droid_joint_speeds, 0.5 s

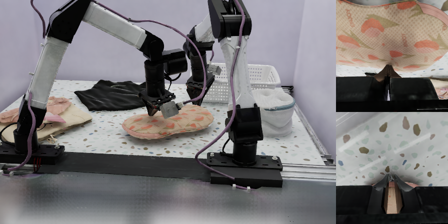R joints 20 118 86 -46 12 46, 388 -171 40, 26 -12 -96, -46 -89 -1, 14. L joints -66 114 85 -54 -8 75, 216 -25 68, 17 -4 -98, -63 76 -14, 0. Camera -948 -181 547, 92 8 -37, 9 -100 1

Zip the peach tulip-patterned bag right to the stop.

[-0.08, -0.18, -0.27, 0.02, 0.04, 0.28, 0.86, 0.00, 0.00, 0.00, 0.00, 0.00, 0.00, 1.00]
